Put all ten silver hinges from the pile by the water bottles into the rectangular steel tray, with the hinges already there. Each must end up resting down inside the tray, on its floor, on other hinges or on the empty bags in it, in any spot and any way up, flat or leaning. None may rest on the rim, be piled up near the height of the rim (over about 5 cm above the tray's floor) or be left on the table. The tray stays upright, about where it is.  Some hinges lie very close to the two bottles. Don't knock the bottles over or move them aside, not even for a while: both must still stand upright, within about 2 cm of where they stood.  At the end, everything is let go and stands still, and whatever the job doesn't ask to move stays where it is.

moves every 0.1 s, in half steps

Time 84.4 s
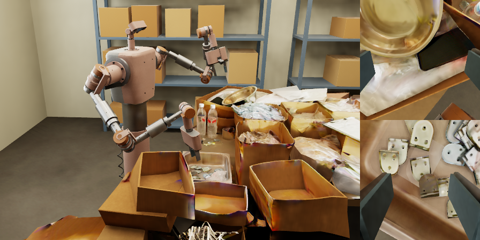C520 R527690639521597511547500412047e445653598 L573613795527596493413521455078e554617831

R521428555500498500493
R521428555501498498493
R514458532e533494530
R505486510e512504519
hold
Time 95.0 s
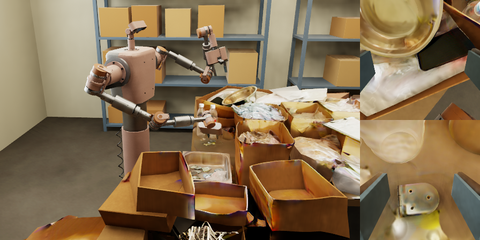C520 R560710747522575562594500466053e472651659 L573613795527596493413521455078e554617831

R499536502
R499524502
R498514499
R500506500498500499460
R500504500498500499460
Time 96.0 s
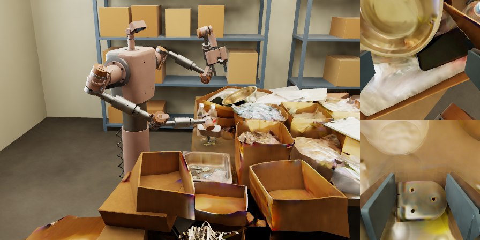C520 R559711747522576562594501466041e472651659 L573613795527596493413521455078e554617831

R500426477
R499418460
R497420447
R498424442
R500456465e499498474
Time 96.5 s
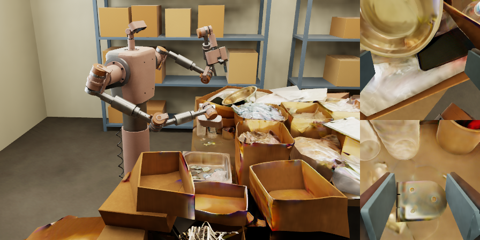C520 R559692736522575562594500466041e474649647 L573613795527596493413521455078e554617831

R502486489e497502498
hold
hold
hold
hold
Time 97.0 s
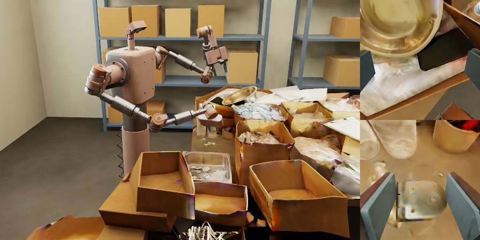C520 R559691735522575562594500466041e474649646 L573613795527596493413521455078e554617831

hold
R503500476499502502490e497502486
R508500414495510504490e490506452
R511498339491520506490e476510408
R506496274489528507490e458512376
R493490234486532508490e443508358
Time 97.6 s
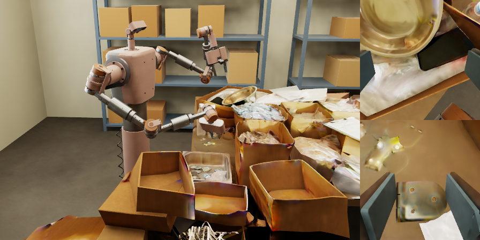C520 R559690699526581553588503453041e468650627 L573613795527596493413521455078e554617831

R476484228483534508490e432502361
R462478250484532507490e429496378
R459478297485526505490e435492402
R469484374489518503490e457492439
R487492452496508500490e481498477
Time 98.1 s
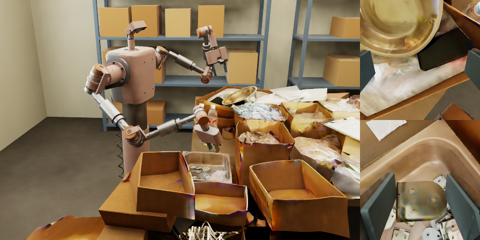C520 R552686650532587536575500434041e454650602 L573613795527596493413521455078e554617831

R496500491
hold
hold
hold
R500520500
R500540500
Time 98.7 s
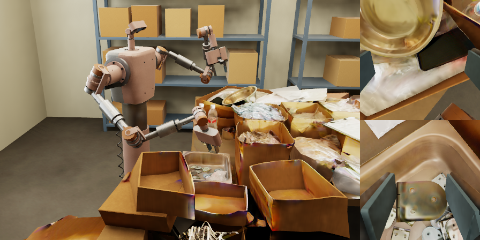C520 R551688650533587536575500433041e453651602 L573613795527596493413521455078e554617831

R500550500
R500550500
R497550501
R498550499e489524522
R498550499e489524522
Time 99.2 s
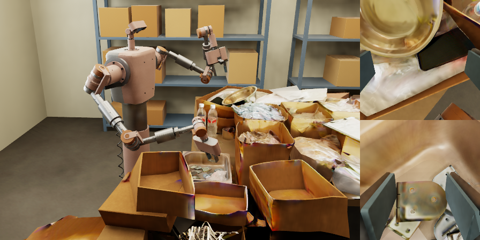C520 R551702649533588536575499434041e449656605 L573613795527596493413521455078e554617831

R499548502
R499540502
R500532500
R500518500500500500514
R500506500500500500510
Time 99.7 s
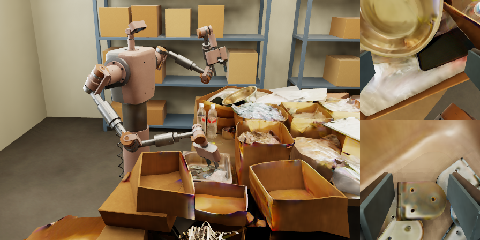C520 R551709650533587536574500433045e448658607 L573613795527596493413521455078e554617831

R500500500500498500505
hold
hold
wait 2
R499472497
R496442495
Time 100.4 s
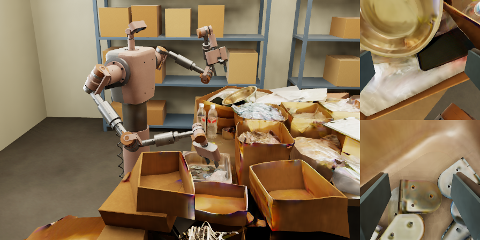C520 R551708650532588536575500434051e448658607 L573613795527596493413521455078e554617831

R485422482
R476418467
R469420455
R464422452
R464424452
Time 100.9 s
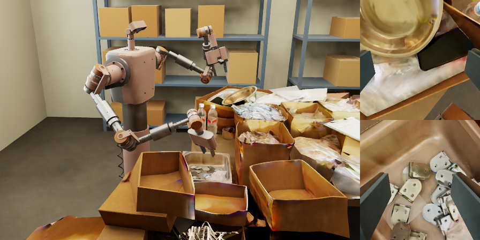C520 R544688642532587536575500434051e446653598 L573613795527596493413521455078e554617831

R465424450e488484474
R465424450e490484478
R464422452
R480454471
R496486491
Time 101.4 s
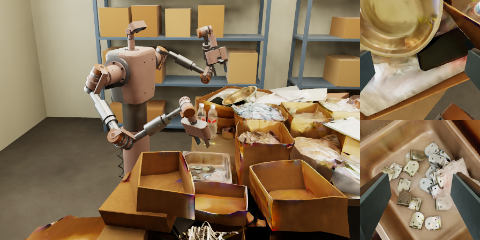C520 R536670630533587536575499434051e443648591 L573613795527596493413521455078e554617831

hold
hold
hold
hold
hold
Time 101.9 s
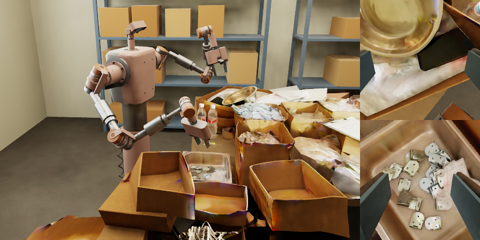C520 R536670630533587536575499434051e443648591 L573613795527596493413521455078e554617831

hold
hold
hold
hold
hold
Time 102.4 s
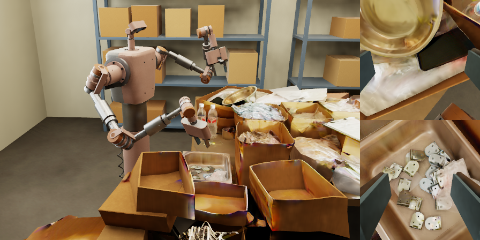C520 R536670631533587536575499434051e443648591 L573613795527596493413521455078e554617831

hold
hold
hold
hold
hold
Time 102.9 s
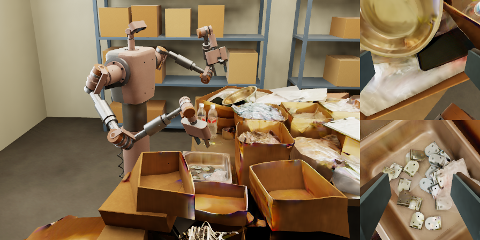C520 R536670631533587536575499434051e443648591 L573613795527596493413521455078e554617831

done
